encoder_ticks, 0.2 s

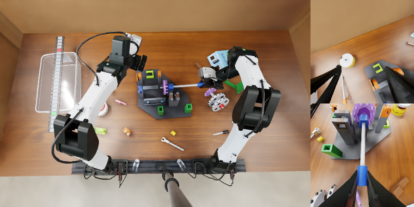R joints -11 121 96 -76 -38 -108, 374 -208 104, -6 64 -77, 100 7 -2, 20. L joints -15 101 82 -23 -1 10, 483 114 204, 71 -19 -67, -36 -93 -12, 98. Camera 29 18 894, 30 0 -95, -1 -100 -1
1923,3428,3137,1185,1618,820,20,1879,3199,2979,1790,2033,2156,98

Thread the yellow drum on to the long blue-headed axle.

1923,3428,3137,1185,1618,820,15,1899,3262,2950,1862,1946,2028,98
